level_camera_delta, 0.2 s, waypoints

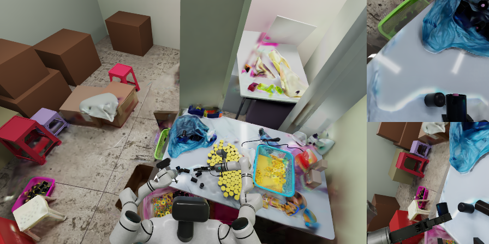R 132 1152 511, -84 54 11, 55 81 22, 50. L 10 1223 529, 28 85 46, 84 -44 31, 29. Camera 1328, 2 78 63, 100 -3 0

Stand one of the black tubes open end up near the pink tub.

R500500500500500500499 L527488478511509492472
